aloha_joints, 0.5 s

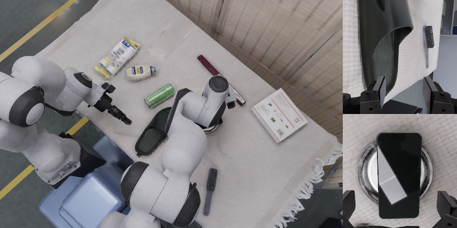R joints 9 20 4 -118 -5 136 2, 567 -122 130, -3 -4 -100, -51 -86 5, 85. L joints -5 1 18 -166 -78 113 31, 294 121 119, 11 -89 -43, 5 -43 90, 40. Camera 206 -235 1460, 18 17 -97, 68 -74 0
[-0.093, 0.010, 0.318, -2.897, -1.362, 1.979, 0.534, 0.47, 0.165, 0.345, 0.063, -2.063, -0.083, 2.368, 0.043, 1.00]

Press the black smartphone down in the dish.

[-0.093, 0.010, 0.318, -2.897, -1.362, 1.979, 0.534, 0.47, 0.167, 0.327, 0.063, -2.075, -0.081, 2.361, 0.042, 1.00]
